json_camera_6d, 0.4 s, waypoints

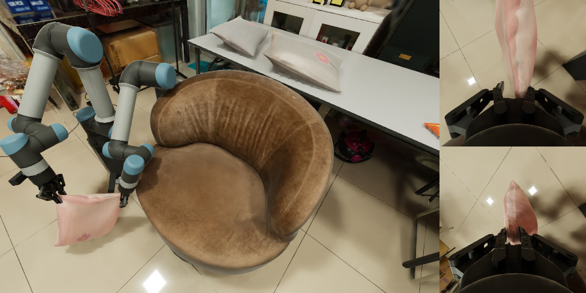R -693 221 825, 12 83 54, -12 -53 84, 25. L -488 270 950, -46 70 55, -27 -70 66, 45. Camera 1229, 6 -67 -74
{"right": {"position": [-0.693, 0.221, 0.825], "rotation": [-0.986, 0.165, -0.031, -0.115, -0.530, 0.840], "gripper": 0.025}, "left": {"position": [-0.488, 0.270, 0.950], "rotation": [-0.844, -0.158, -0.512, -0.271, -0.697, 0.663], "gripper": 0.045}}

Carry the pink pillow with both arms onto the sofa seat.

{"right": {"position": [-0.693, 0.221, 0.825], "rotation": [-0.986, 0.165, -0.031, -0.115, -0.531, 0.839], "gripper": 0.056}, "left": {"position": [-0.488, 0.270, 0.950], "rotation": [-0.844, -0.158, -0.512, -0.272, -0.697, 0.663], "gripper": 0.005}}
